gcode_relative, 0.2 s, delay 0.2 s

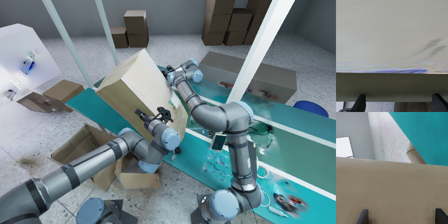R 716 10 374, -25 90 -37, -9 -40 -91, 88. L 412 76 389, 77 47 -44, -14 -54 -83, 88. Camera -92 -45 989, 66 -3 -75, -5 -100 -1

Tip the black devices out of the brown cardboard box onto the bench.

T1 G91 G1 X1.1 Y2.0 Z8.7 A0.3 B-0.2 C-0.3 S87.6
T2 G91 G1 X1.5 Y5.0 Z8.6 A0.1 B0.0 C-0.6 S87.6
